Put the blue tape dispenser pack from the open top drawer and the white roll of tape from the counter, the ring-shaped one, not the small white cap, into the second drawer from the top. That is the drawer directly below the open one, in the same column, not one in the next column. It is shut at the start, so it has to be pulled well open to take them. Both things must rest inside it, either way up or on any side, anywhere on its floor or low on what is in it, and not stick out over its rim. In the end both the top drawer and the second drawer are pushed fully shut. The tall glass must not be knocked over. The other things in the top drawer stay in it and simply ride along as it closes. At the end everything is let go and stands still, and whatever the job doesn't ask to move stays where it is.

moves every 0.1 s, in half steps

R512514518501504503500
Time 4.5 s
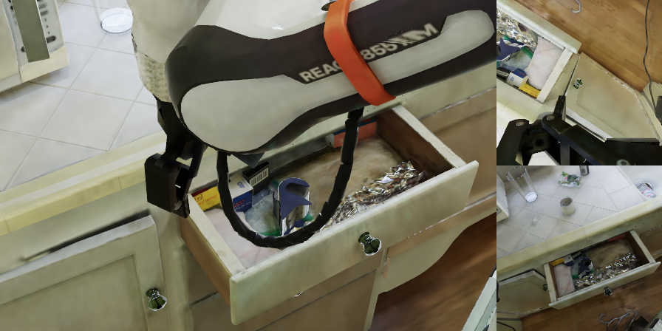C546 R490645388503599510453510413088e592540334

R522528535501508503500
R535542556502514505500
R543552574503516508500
R548556583505516509500
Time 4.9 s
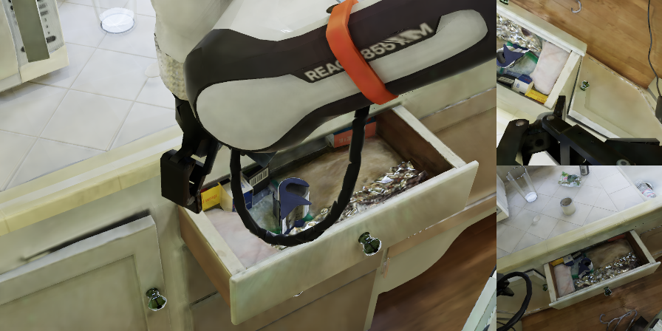C546 R494651394501600509447508416088e591539334

R537544563504512506500
R537542563505510504500
R538544566507510505500
R544550577506512507500
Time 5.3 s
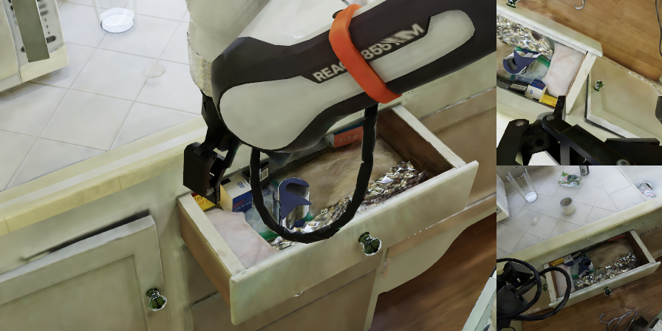C546 R499657402499599510440508420088e588539336

R538542564507510505500
R539544566504510506500
R541546569506510507500
R546552578506512507500
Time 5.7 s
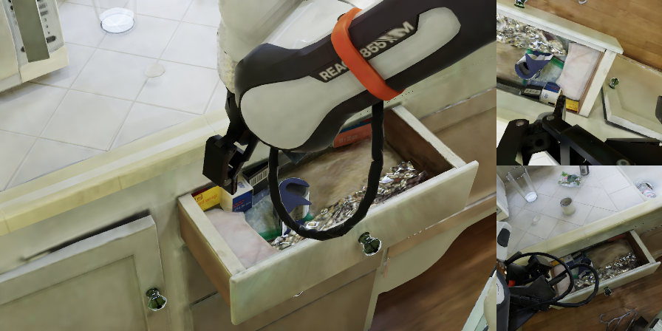C546 R504663411497599512434507425088e585538338

R540544564505508504500
R538548564505508504500
R538550566505510504500
R543558574506512507500
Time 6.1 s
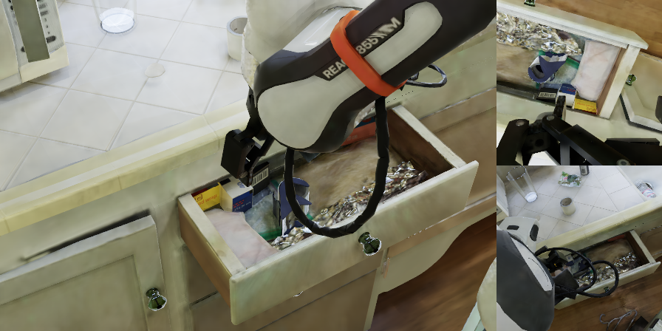C546 R509670419495599513429506430088e580537343

R537550561505508504500
R537556561505508504500
R533560561505510504500
R534566568504512506500
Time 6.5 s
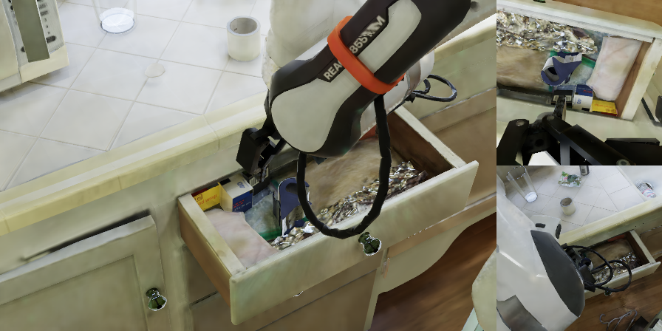C546 R514678427493599515424504435088e573537351

R530556558503510503500
R527564559503510503500
R523568564505510504500
R523576570504512506500
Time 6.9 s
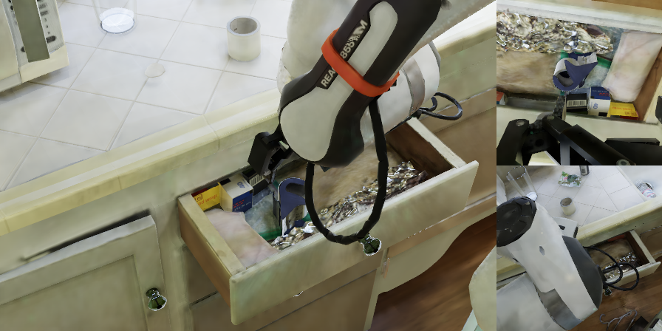C546 R518686433491598516420503440088e566538362

R518564560503510503500
R516568556503510503500
R510566554505510504500
R510564550505510504500
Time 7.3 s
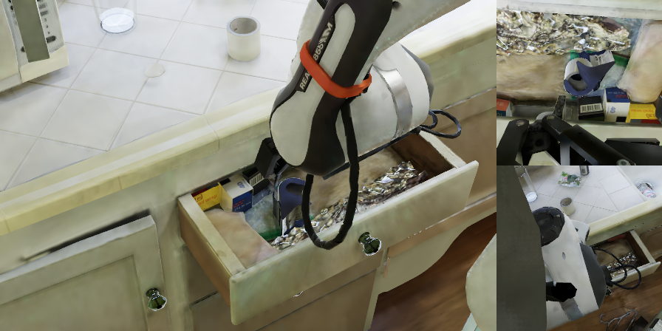C546 R520695440490598518416502446088e558542373

R508558544503508503500
R505550539503506503500
R502534531
R501526529503504503500
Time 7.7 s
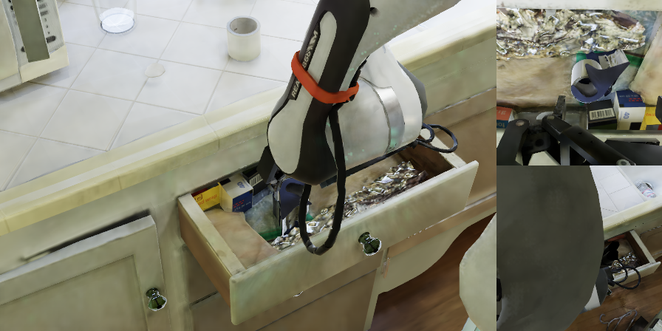C546 R521703443490598519414501449088e555547382

R501522524
R502520522
R502520522504502502500
R500520520504504502500
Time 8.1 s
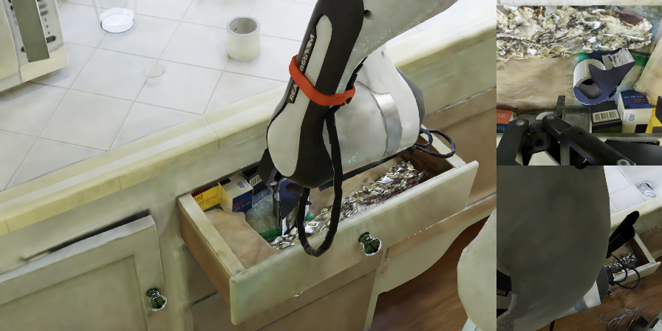C546 R522705445490598519413501450088e554549385

R500520520
R500518520
R499512517
R500506515
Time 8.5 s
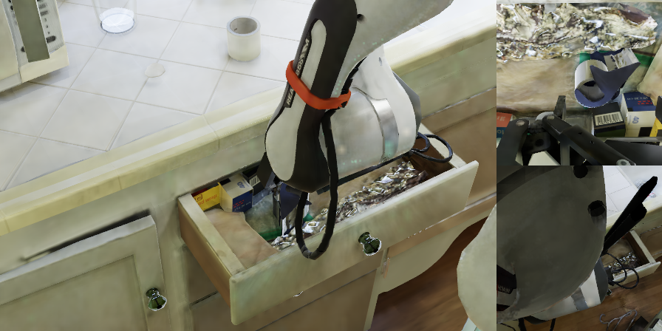C546 R521708446490598519413501451088e552551388

R501502513
R501500513
R502498512
R502500510
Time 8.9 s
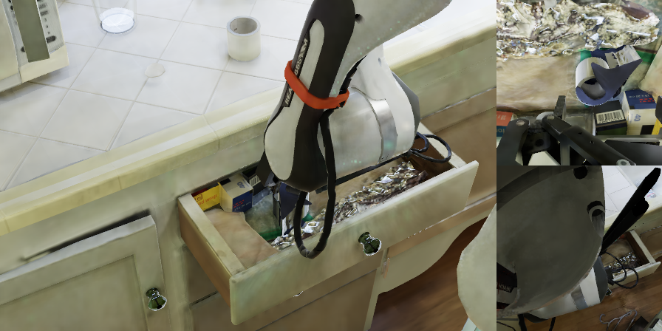C546 R521708446490597520412501452088e552551388

R503500508
R503502503
hold
hold
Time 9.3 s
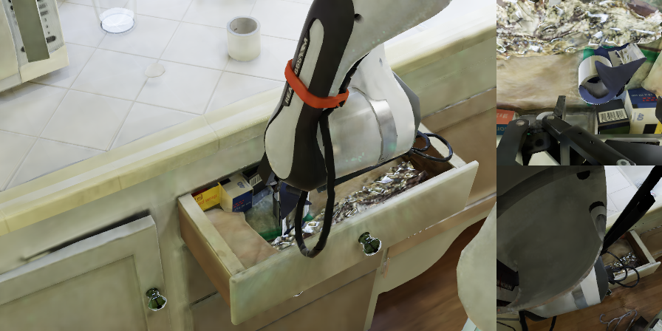C546 R522708447490597521413501452088e552551389

hold
hold
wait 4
R498518504
R496538509
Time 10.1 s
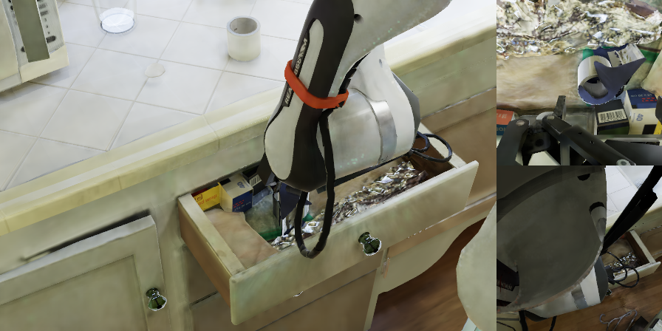C546 R522708447489597521413501451088e552552390

R493558512499502502500
R492568514
R492568514
R493560512
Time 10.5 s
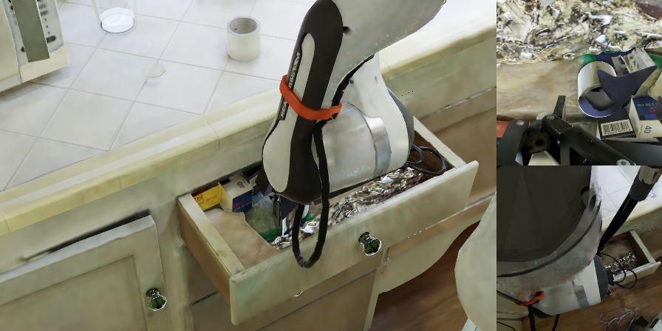C546 R521715448489597521412500452088e549557395

R491548511
R492538510
R492530508
R494526508
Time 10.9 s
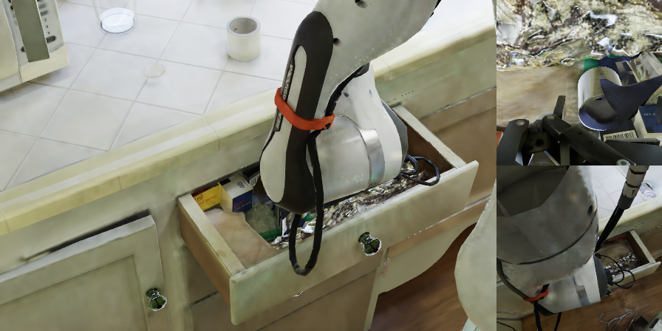C546 R520722450489597520412500452088e547563401

R495524507
R495522507
R496520505
R497514503
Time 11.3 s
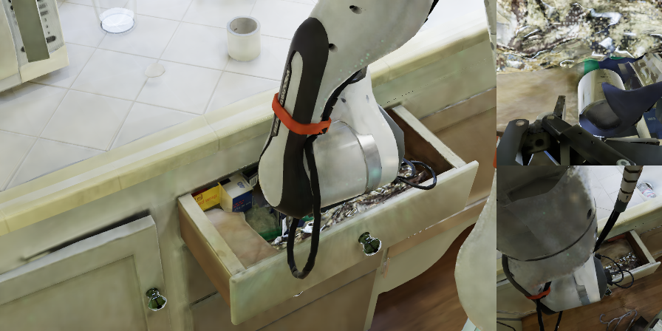C546 R520724451489597520412500452088e546565403

R497510501
R497506501
hold
hold
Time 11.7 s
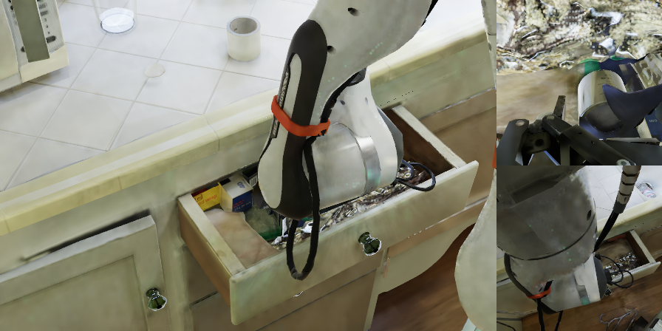C546 R520725451489597520412500452088e546566403

hold
hold
R498500499500500500460
R498500499500500500460
R498500499500500500460
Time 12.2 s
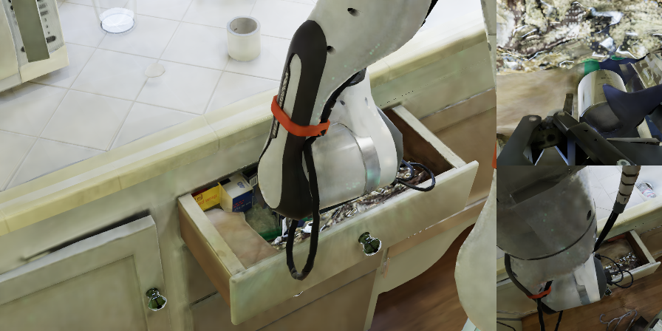C546 R520726451489597520412500452070e546566404

R498500499500500500460
R500500500500500500460
R501500498500500500460
R501500498500500500460
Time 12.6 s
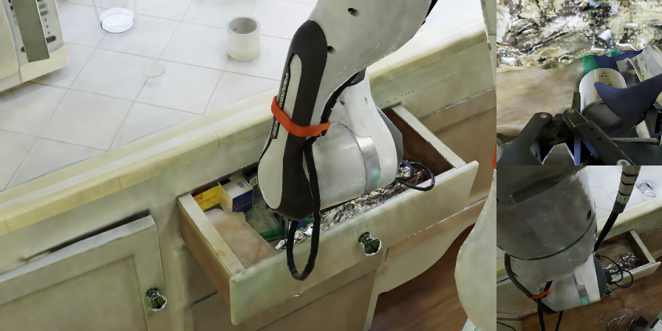C546 R520726451489597520412500452062e546566404

R503500499500502500460
hold
hold
hold
hold
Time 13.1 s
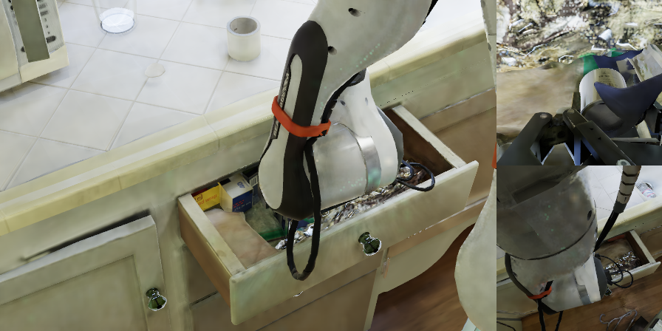C546 R520726451489597521412500452062e546566403

R503476493
R505452487
R509408478
R516366468
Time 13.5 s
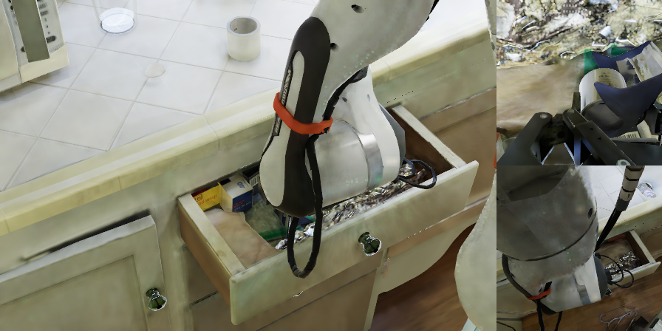C546 R520724451489597521412500453062e546565402

R513334458498498499490
R513362458
R511354453494496498490
R504350450494494498490
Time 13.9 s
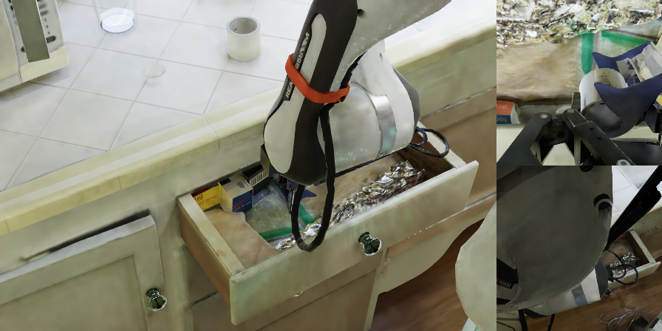C546 R520706450488597523412500452062e553551388

R495338450494494498490
R485324453496492498490
R490362457496494498490
R491362455498494499490
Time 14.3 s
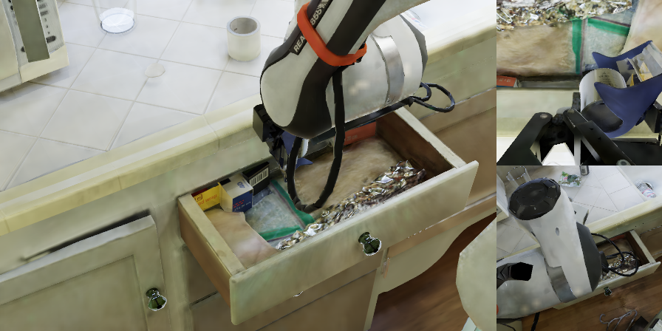C546 R517683447487597521414500449062e563540366

R476370468497492497490
R457364484497490497490
R439388507496490498490
R428416526496492498490
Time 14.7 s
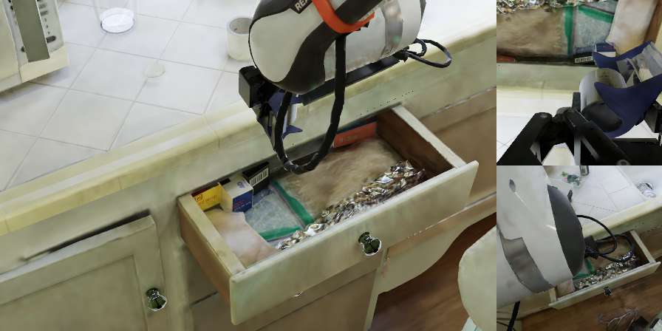C546 R511667447486597522416500446062e569537354

R423448539496492498490
R442476530494494498490
R438494539495494496490
R433506546493494495490
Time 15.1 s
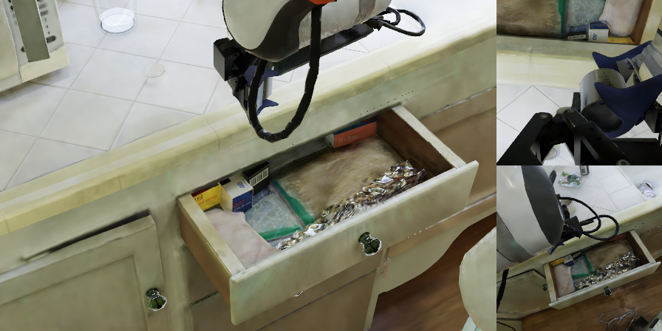C546 R503662453485596522417501444062e567538357

R423510555493494495490
R434508544493496497490
R431510547493494497490
R427510550493494497490
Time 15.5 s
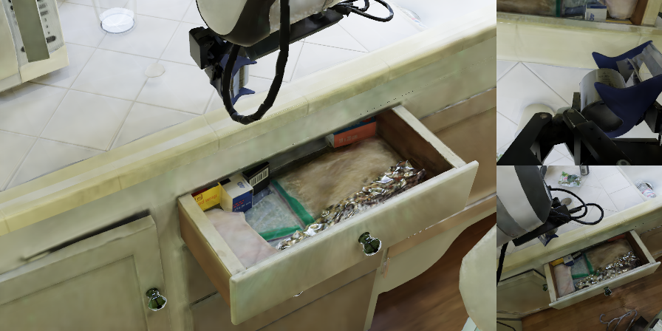C546 R495663461485597522418501442062e561540366

R418510557494494498490
R430508544494494498490
R437524537494496498490
R447536528493496497490
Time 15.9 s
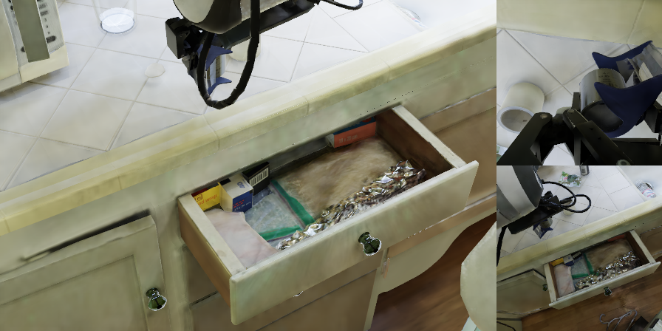C546 R487665468485597521419501441062e556543374

R453540524493496497490
R457538521494496498490
R461530516496496498490
R468526510
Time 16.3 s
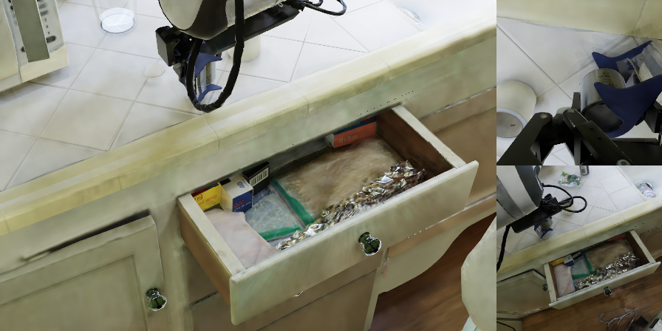C546 R483672472486597519420501440062e552547380

R472520504
R478516502
R478514500
R481514499
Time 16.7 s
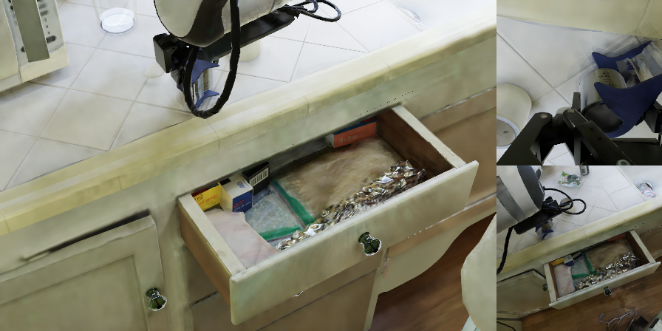C546 R482675472486597519420500440062e550549383

R481514499
R481510499
R483504499
R484504498
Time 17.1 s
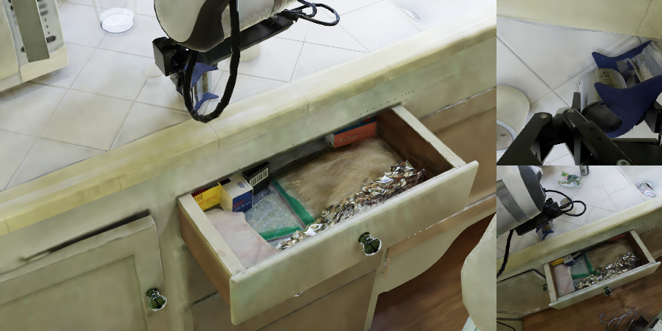C546 R482677473486597519420500440062e550549384

R484504498
R484504496
R484504496
R486504496
R491504496
R493504497
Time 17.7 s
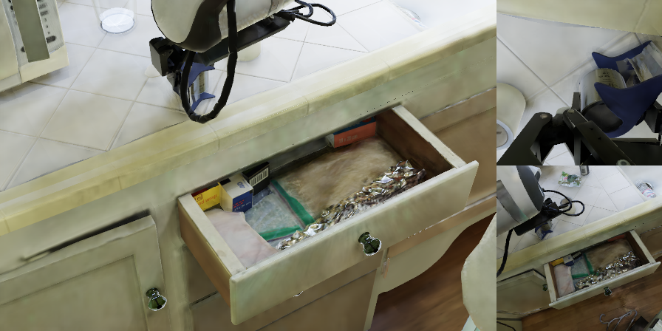C546 R480677473486597519421500439062e549549384

R495504496
R495504496
R497504497
R500504496
R500504496
R500504496
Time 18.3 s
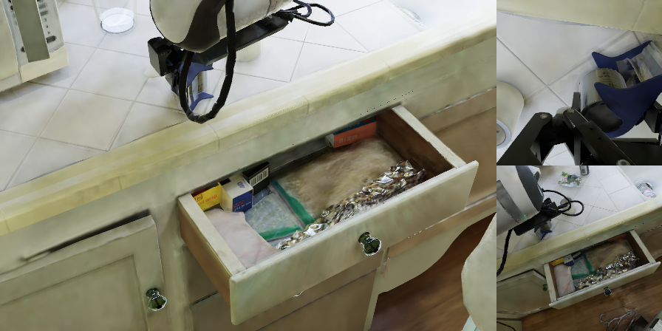C546 R480677473486597519421500439062e549550384

R500504496498500499527
R500504496498500499527
R500504496498500499527
R501500498498500499519
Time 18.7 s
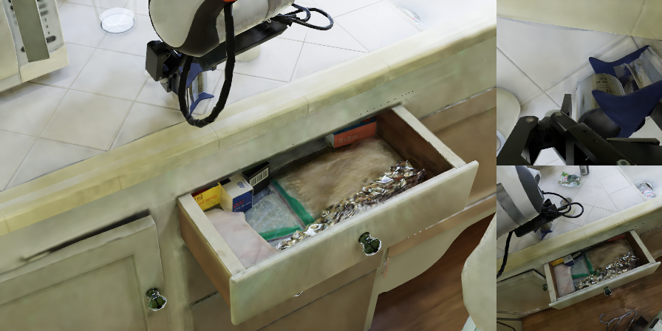C546 R480679472486597518421500439083e549550385

R501490503500500500510
R502484505
R503486503
R504490500
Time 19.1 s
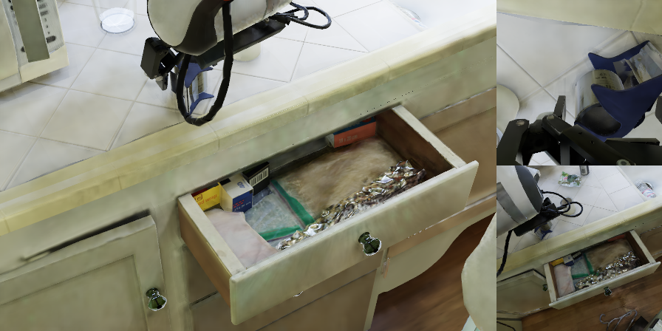C546 R479678473486597519421500439088e548550385

R508492497
R508494497
R508494497
R509494495
R511472489
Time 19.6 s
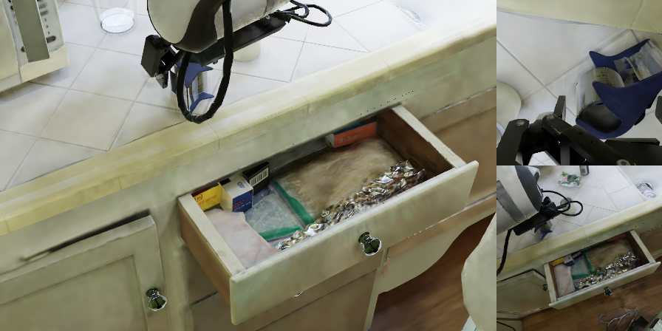C546 R479677473486597519421500439088e549550384

R513450484
R529444462498502499500
R542446440496502498500
R552458422494502498500
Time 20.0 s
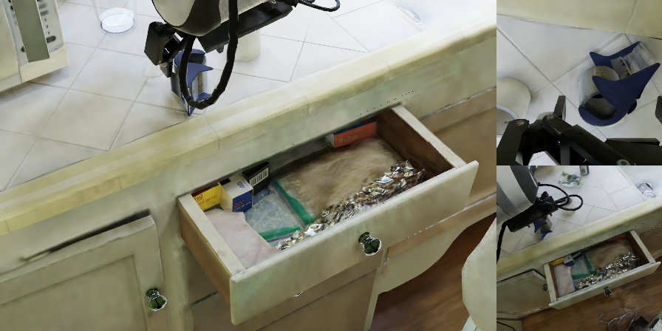C546 R481670471487597518420501439088e552547380

R559480410493504497492
R562498404493504497492
R562512402491504496494
R548512420493504497500
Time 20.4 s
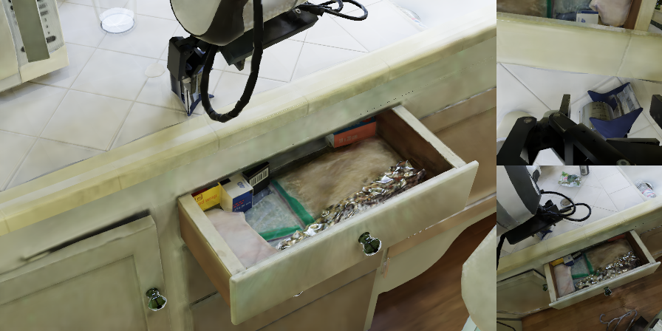C546 R491669458490598514420501440080e558542371

R547516424494504498500
R549518425494506500500
R554524418492506499500
R541518433496504500500
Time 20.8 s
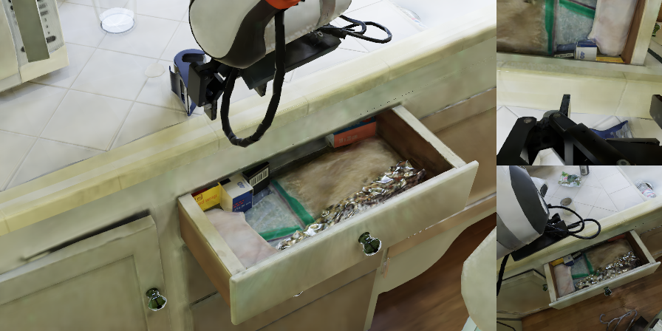C546 R498672449493599511419500442080e560540366

R543520433496504498495
R543524433496504498495
R547530429496506498500
R537526442
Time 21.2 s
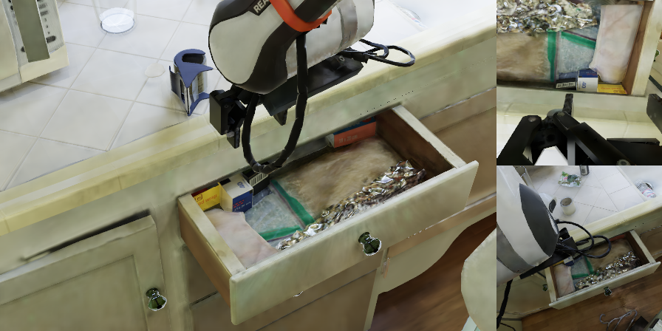C546 R506677438497600506418501443075e563539362

R537528442499506502500
R538532444499506502500
R542538440499506502500
R533532451
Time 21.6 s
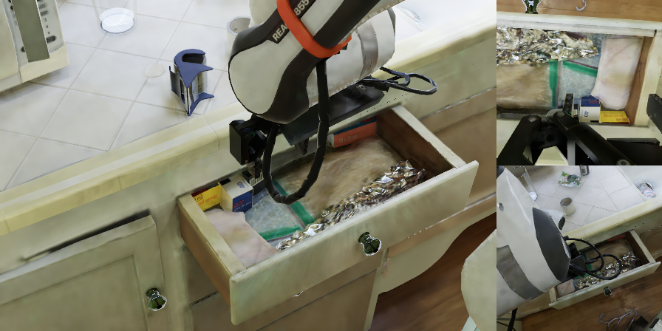C546 R513682429499600502417501445075e565538359

R535534452501504503500
R538536451499506502500
R544542447499506502500
R534534460501506503500
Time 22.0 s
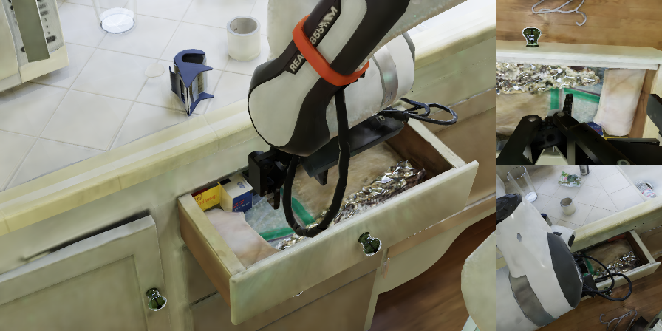C546 R519688422501600499416501446075e565538358

R536538461501506503500
R538542460501506503500
R543550453501506503500
R534542466501506503500
